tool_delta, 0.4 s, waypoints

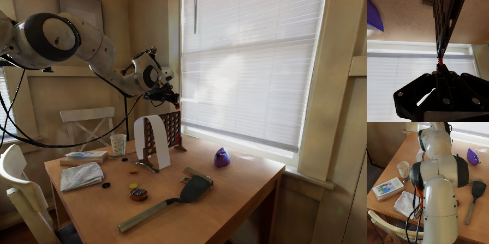R -39 139 1032, 47 71 52, -74 1 67, 6. Camera 429, 0 23 97, 100 0 0

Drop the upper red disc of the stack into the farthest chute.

R500503499499500500494
